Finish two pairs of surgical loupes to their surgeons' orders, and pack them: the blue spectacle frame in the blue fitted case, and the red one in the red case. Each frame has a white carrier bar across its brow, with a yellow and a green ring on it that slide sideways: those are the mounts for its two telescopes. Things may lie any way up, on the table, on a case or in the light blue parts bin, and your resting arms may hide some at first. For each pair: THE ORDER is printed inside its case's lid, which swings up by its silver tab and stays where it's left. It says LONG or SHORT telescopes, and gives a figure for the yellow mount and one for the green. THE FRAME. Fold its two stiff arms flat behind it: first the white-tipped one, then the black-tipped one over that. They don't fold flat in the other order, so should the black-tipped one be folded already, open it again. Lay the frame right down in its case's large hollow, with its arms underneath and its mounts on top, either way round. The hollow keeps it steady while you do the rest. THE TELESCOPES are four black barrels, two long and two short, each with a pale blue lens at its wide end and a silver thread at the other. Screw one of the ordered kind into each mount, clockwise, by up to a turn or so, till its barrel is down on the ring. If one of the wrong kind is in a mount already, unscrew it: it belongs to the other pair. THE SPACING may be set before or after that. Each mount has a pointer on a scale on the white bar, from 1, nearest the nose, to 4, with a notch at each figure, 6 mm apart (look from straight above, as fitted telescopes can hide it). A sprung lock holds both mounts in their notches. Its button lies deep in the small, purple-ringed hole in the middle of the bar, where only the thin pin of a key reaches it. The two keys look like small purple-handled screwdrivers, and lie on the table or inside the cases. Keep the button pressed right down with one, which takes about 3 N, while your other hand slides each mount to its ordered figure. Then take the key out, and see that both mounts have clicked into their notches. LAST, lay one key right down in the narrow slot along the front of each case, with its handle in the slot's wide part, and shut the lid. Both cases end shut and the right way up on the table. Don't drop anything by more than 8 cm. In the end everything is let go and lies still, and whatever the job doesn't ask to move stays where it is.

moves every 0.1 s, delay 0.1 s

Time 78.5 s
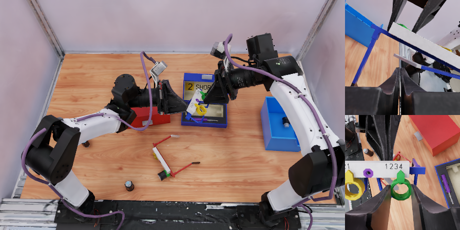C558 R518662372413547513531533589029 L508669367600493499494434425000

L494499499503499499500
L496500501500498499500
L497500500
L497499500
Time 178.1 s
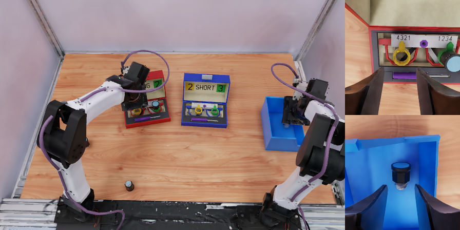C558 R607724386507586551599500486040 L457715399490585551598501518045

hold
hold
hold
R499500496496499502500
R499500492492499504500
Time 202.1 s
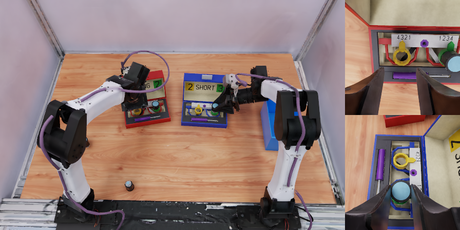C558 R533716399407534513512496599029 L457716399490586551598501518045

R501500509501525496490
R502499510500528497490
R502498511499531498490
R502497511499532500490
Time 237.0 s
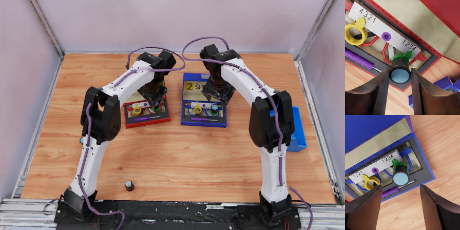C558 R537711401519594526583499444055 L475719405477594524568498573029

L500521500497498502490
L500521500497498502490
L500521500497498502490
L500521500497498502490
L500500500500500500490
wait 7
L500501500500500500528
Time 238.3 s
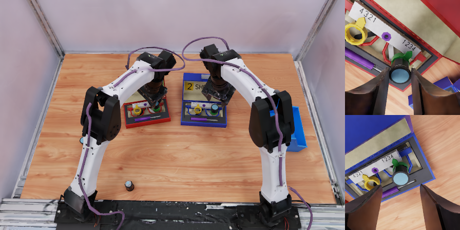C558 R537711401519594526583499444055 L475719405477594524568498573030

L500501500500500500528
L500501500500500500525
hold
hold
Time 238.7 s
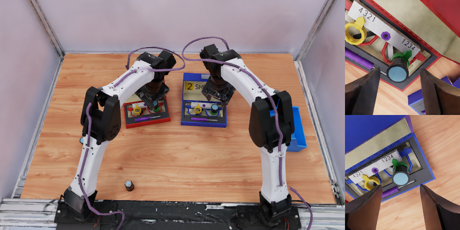C558 R537711401519594526583499444055 L475719405477594524568498573056

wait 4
L497493496498500502500
L494484492496500503500
L494475492496500503500
L496469495497500502500
L497478493494506501500
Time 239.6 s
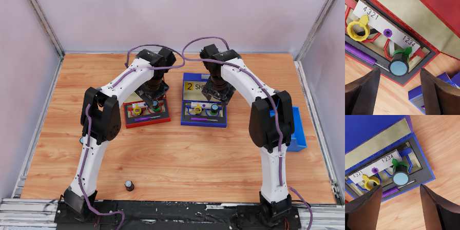C558 R537711401519594526583499444055 L475712405477594525568497573056

L496490490490513500500
L495499486486525501500
L495499487484536501500
L496495488484544500500
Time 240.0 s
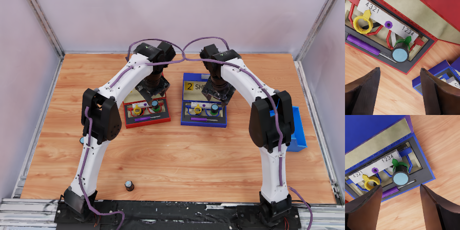C558 R537711401519594526583499444055 L476709402483596520582503557056

L494492490485549498500
L493492489486551498500
L493492488487553497500
L497494494491554496500
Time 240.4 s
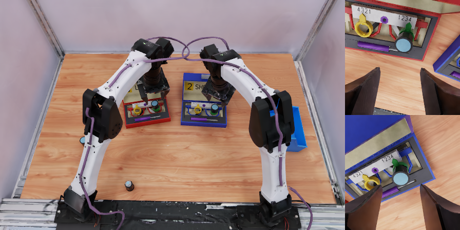C558 R537711401519594526583499444055 L475706400492598515597505522056

L500496500495555494500
L502498505498555493500
L504499510501555492500
L506501513503555491500
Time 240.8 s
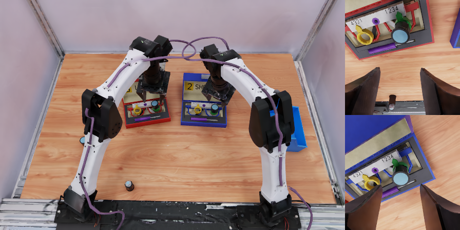C558 R537711401519594526583499444055 L475705399503599511596500473056

L507503514504555491500
L508506514505555490500
L508509513505555490500
L507512512506555490500
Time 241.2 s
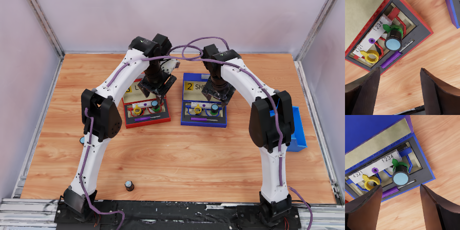C558 R537711401519594526583499444055 L477707402516598508568495427056

L508510512508555489500
L509508512510554488500
L510502513512553486500
L510495514513546485500
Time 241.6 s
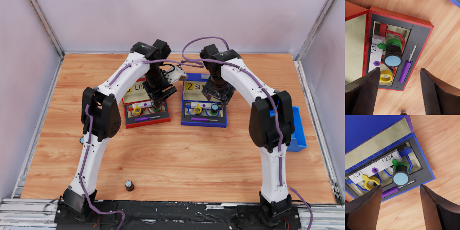C558 R537711401519594526583499444055 L478714402523597500531492405056

L510488514513539485500
L505485509510526489500
L500485502506516494500
L499486499503509496500
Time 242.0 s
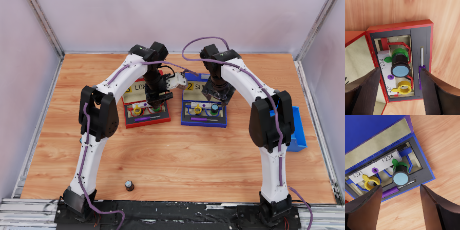C558 R537711401519594526583499444055 L478715404530596498502497400056

L500486500502505496500
L500486500502503496500
L500486500501502496500
L500486499501502496500
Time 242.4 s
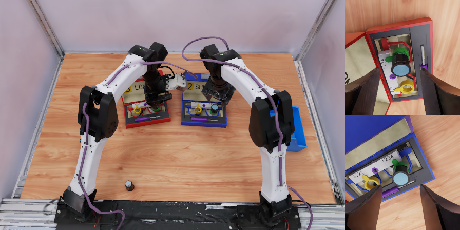C558 R537711401519594526583499444055 L478715404530596498499498400056

L500486500501502496500
L501486499501502496500
L501488499501501496500
L502492500
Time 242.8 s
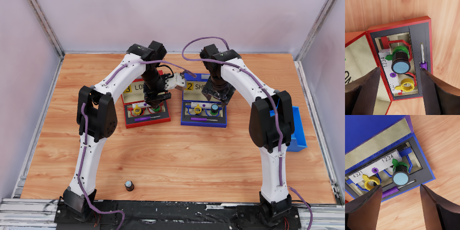C558 R537711401519594526583499444055 L478712404532595498498499400056

L502497500
hold
L500504500
L500504501
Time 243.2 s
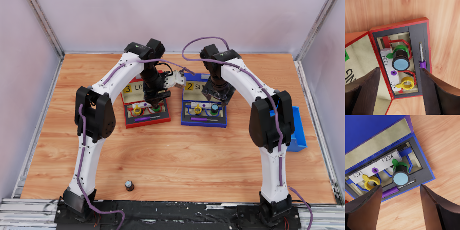C558 R537711401519594526583499444055 L479710404534594498498499400056

L500504501
L500504501
L500504501
L500503501
L500503501
L500503501
L499503501
L500503501
L500503501
L500503501
L500503501
L500503501
L500502501
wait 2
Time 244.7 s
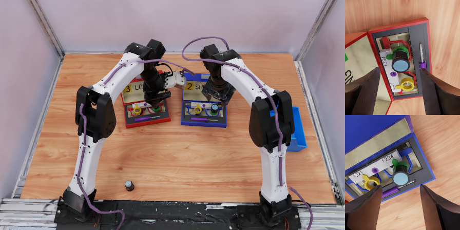C558 R537711401519594526583499444055 L479711404534594498498499400056

hold
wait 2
L501501502503506495500
L503503505506512488500
L502509503507516485500
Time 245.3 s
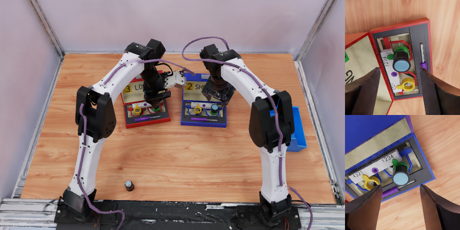C558 R537711401519594526583499444055 L479713405535594498495499400056

L502508501508518484500
L507502504510515487500
L512501505511511491500
L511497500507507494500
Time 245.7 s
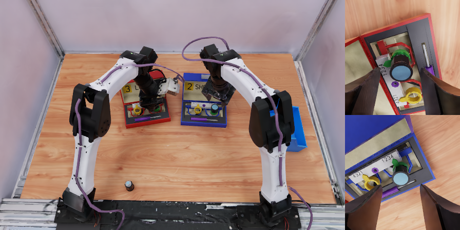C558 R537711401519594526583499444055 L476721405543590495484502401056

L506495493503505497500
L506490492502504497500
L506489492501504497500
L506489492501504497500
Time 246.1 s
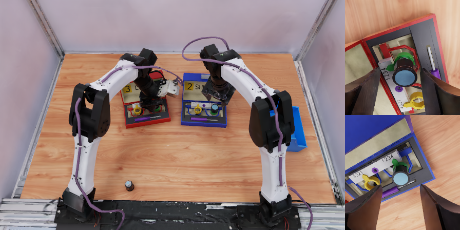C558 R537711401519594526583499444055 L476722406543590496483503401056

L506489492501503497500
L506489492501503497500
L506489492501503497500
L505489492501503497500
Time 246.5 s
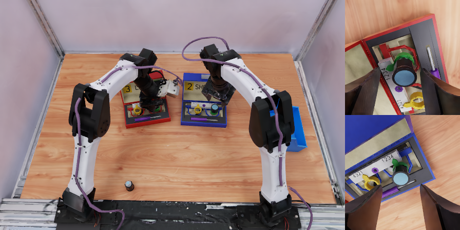C558 R537711401519594526583499444055 L477721405543590495483503402056

L504491494501502498500
L503496496
hold
L499504499
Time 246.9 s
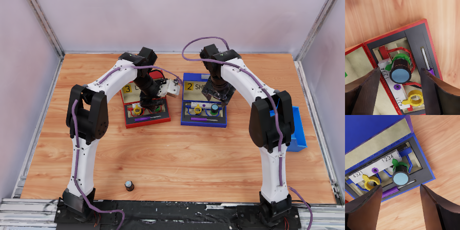C558 R537711401519594526583499444055 L478718403545589496480505402056

L499504500
L499503501
L499503501
L499503501
L499503501
L499503501
L499503501
L499503501
L499503501
L499503501
L499503501
L499502501
L499502501
L499502501
L499502501500500500460
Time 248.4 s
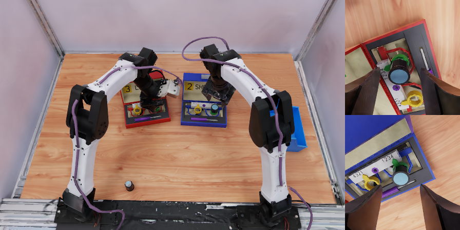C558 R537711401519594526583499444055 L478719403545589495480505402052

L499504501500500500460
L500503501500500500466
L500503500500500500484
L500503500500500500484
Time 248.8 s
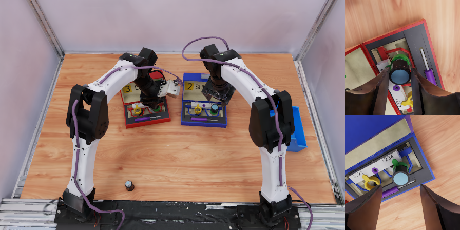C558 R537711401519594526583499444055 L478719403545589495480505402029

L500503500500500500484
L500508500
L500509500
L501511503501500500490
L502511506502500499490
L501511503501500500490
L499510500500500500490
L500510500
L499509501
L497509498497495506490
L494510496495489512490
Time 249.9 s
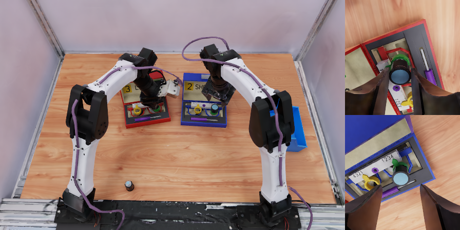C558 R537711401519594526583499444055 L478719403545589496482505402029

L494509498494483516490
L494508499494479519490
L495508503496479515490
L496508506499480510490
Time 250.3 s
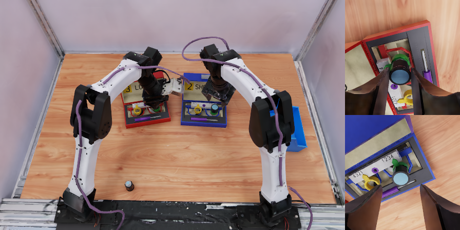C558 R537711401519594526583499444055 L479719404536593499496501400029

L497507510502481505490
L499506514504481503490
L499506514504478503490
L499505513504475502490
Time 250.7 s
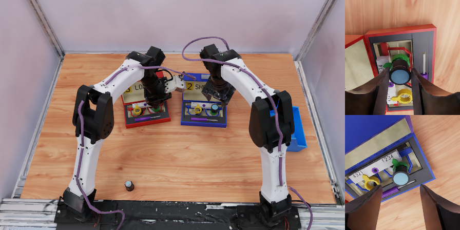C558 R537711401519594526583499444055 L479719404534594503511499401029

L499504513505472502490
L499504513505470502490
L499503513505469502490
L499503513505469501490
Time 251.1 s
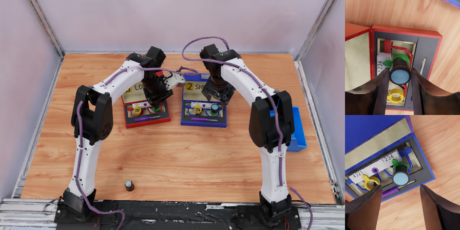C558 R537711401519594526583499444055 L479719405532594510534499406029

L498502513505469501490
L498502513505469501490
L498502512505468501490
L498501512505468501490
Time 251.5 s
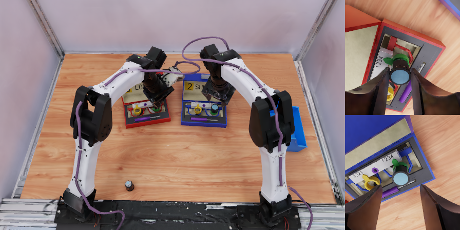C558 R537711401519594526583499444055 L479719405527595518557499418029

L496502510504468502490
L495502507503468502490
L494502505502468503490
L492502503502467503490
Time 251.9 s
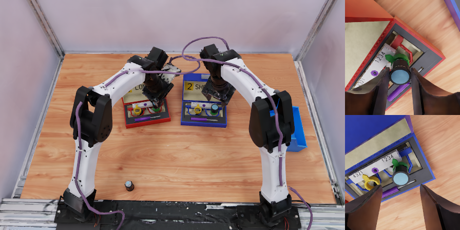C558 R537711401519594526583499444055 L478718406520595525579499439029

L490502500500467504490
L489503496499467505490
L489503496499467506490
L488502495499467506490
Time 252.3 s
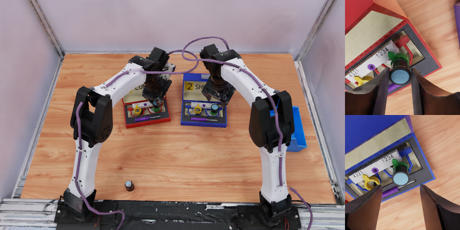C558 R537711401519594526583499444055 L478718406512595529593500462029

L488502495499467506490
L488502495498467506490
L488503495498468506490
L489503495498468506490
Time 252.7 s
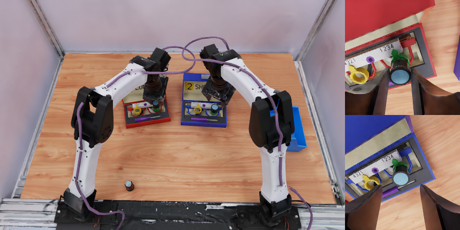C558 R537711401519594526583499444055 L477718406503595531599500489029

L489504494499468506490
L489504494499468506490
L489505494498468507490
L489505494498468507490
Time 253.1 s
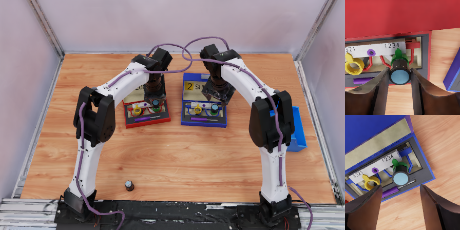C558 R537711401519594526583499444055 L476718406496595531599500513029

L489506493498468507490
L489506493499468506490
L489506493499470506490
L489507493498471506490
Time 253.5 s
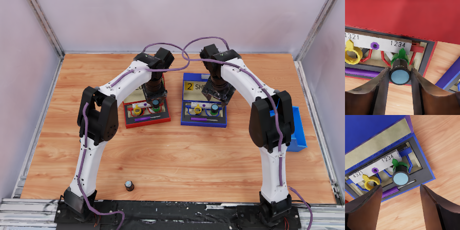C558 R537711401519594526583499444055 L476718406487595528592501539029

L493507495499479505490
L496508497499486504490
L499508499500492503490
L500508499500495503490
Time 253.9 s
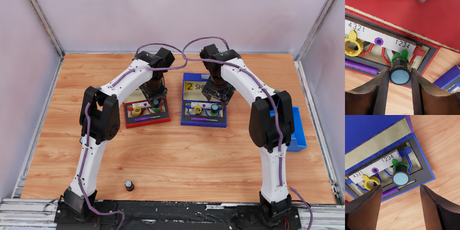C558 R537711401519594526583499444055 L475718406483595526585501553029

L499509499500497503490
L499509499500497503490
L499509499500498503490
L499509499500498503490
L499509500500498503490
L499508500500498503490
L500500500500500500490
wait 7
L499499501
L498497501500499499490
L498496500
L499494500500499498490
L500494500
L499494500
L499494500
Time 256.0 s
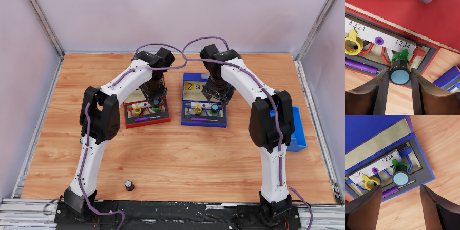C558 R537711401519594526583499444055 L475718406484595526584500554029

L499494500
L499494500
L499494500
L499494500
L499494500
L499494500
L499494500
L499493500502500500490
L499491500
L499489499
L499487499502500499490
L499485499503500498490
L499484499503500498490
L499484499503500498490
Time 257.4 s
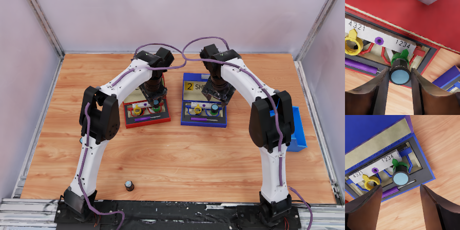C558 R537711401519594526583499444056 L475718406484595526584500554029

L498484499503500499490
L498484499503500499490
L498484499503500499490
L498484499503500498490
L499484500503500499490
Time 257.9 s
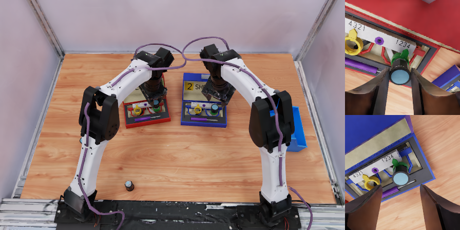C558 R537711401519594526583499444056 L475717406485595526584498554029

L499486500
L499490500
L498496500
L497500500
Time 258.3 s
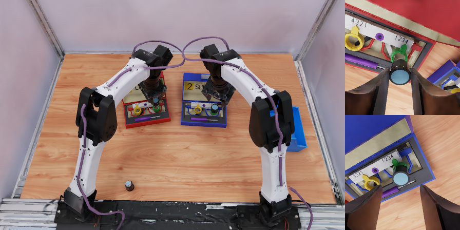C558 R537711401519594526583499444056 L476714406487595528584496554029

L498500501
L498500502
L499500502
L499500503
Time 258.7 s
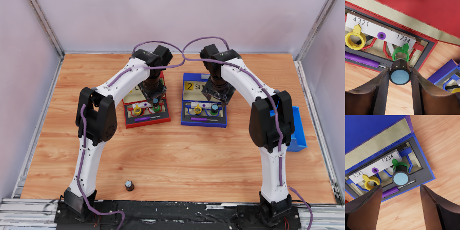C558 R537711401519594526583499444056 L475714405486595527584497554029

L499500503
L499500503
L500500502
hold
hold
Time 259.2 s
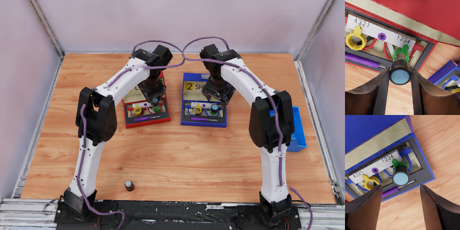C558 R537711401519594526583499444056 L475714406485595528584497554029

hold
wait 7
L499492496498500501490
L497483491496500502490
L507481489500502499490
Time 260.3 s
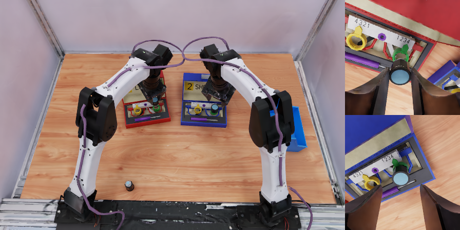C558 R537711401519594526583499444056 L475711406486595529584496554029

L515489485503504498490
L519504471502507498490
L523505462503508498490
L524502460505508496490
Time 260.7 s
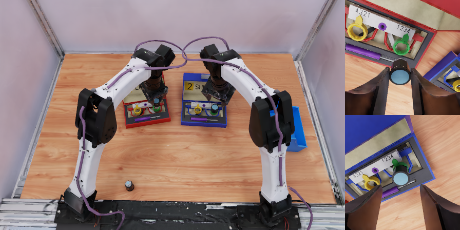C558 R537711401519594526583499444056 L478712399486595528587499549029

L524502462507507495490
L520503470506505495490
L520506470506505496490
L521508470505505496490
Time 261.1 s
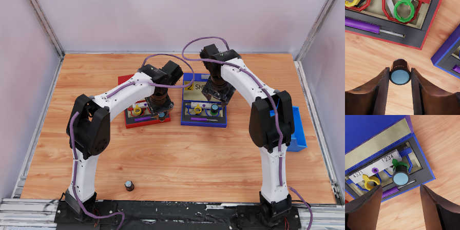C558 R537711401519594526583499444056 L484714385491594532592496540029

L519510466505505496490
L519508466504504496490
L517505472504503496490
L515503478504502496490
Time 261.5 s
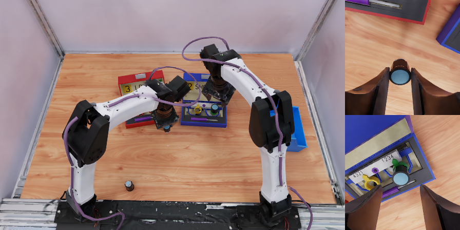C558 R537711401519594526583499444056 L488717375494594533594495533029

L511504482504501496490
L507507486503500497490
L505508490502499497490
L504508494502499497490
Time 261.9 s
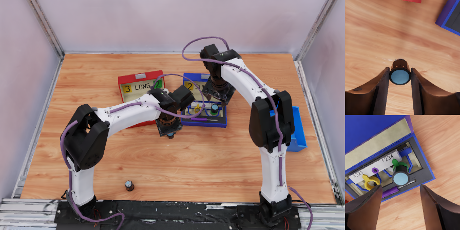C558 R537711401519594526583499444056 L491719371496594535595493530029

L503509495501499497490
L502506495501499497490
L500504494500499499490
L498503492
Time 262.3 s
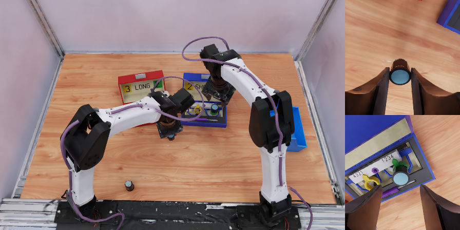C558 R537711401519594526583499444056 L491721371496594535595492530029

L495502490498499501490
L495502490
L496501491
L497501491
